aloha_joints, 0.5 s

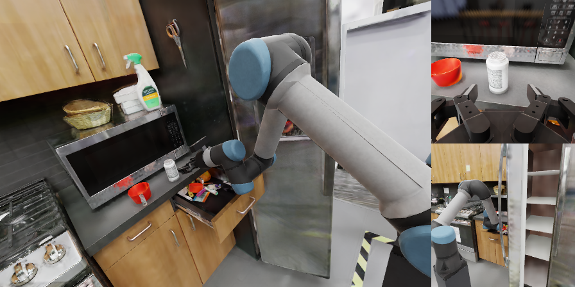R joints -178 -39 106 -225 -74 -5, 730 233 90, 88 31 -36, 33 -94 -1, 76. Camera 25 504 483, 78 -49 -40, -60 -78 -20
[-3.099, -0.689, 1.852, -3.929, -1.289, -0.095, 0.89]

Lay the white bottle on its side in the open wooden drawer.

[-3.106, -0.656, 1.819, -3.933, -1.247, -0.125, 0.89]
